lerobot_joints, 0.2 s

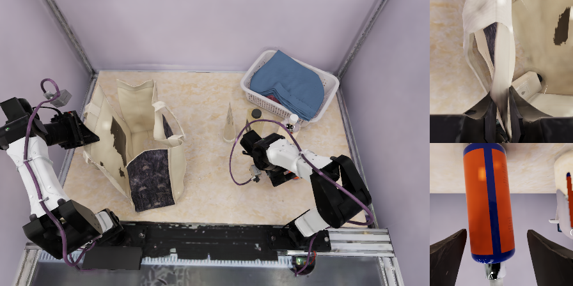R joints 33 86 49 -58 40 -72, 247 -304 109, 26 -57 -78, 94 33 8, 78. L joints 35 69 75 -70 42 20, 247 348 257, 64 -37 -68, -7 -90 42, 13. Camera -159 -41 965, 48 2 -88, 2 -100 -1
{"right_j1.pos": 33.3, "right_j2.pos": 86.3, "right_j3.pos": 49.4, "right_j4.pos": -58.3, "right_j5.pos": 39.7, "right_j6.pos": -72.4, "right_grip.pos": 90, "left_j1.pos": 35.1, "left_j2.pos": 69.2, "left_j3.pos": 74.5, "left_j4.pos": -69.6, "left_j5.pos": 42.2, "left_j6.pos": 19.7, "left_grip.pos": 15}

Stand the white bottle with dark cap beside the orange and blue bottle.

{"right_j1.pos": 38.3, "right_j2.pos": 87.1, "right_j3.pos": 55.0, "right_j4.pos": -68.9, "right_j5.pos": 37.9, "right_j6.pos": -64.9, "right_grip.pos": 90, "left_j1.pos": 35.1, "left_j2.pos": 69.2, "left_j3.pos": 74.5, "left_j4.pos": -69.6, "left_j5.pos": 42.2, "left_j6.pos": 19.7, "left_grip.pos": 0}
